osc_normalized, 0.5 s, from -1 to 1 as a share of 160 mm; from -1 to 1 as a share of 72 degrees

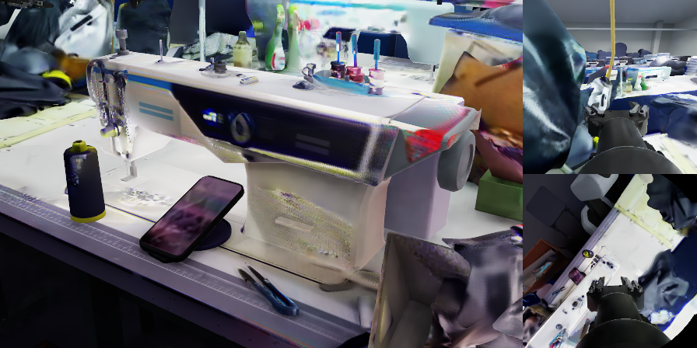R 380 -411 308, 1 4 -100, 78 62 3, 50. L 655 205 226, 95 -14 -28, -15 -99 0, 90. Camera -294 -1108 419, 76 51 -40, 56 -83 0

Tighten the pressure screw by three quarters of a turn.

[-0.086, -0.030, 0.002, -0.035, 0.008, 0.084, -0.10, 0.000, 0.000, 0.000, 0.000, 0.000, 0.000, -1.00]
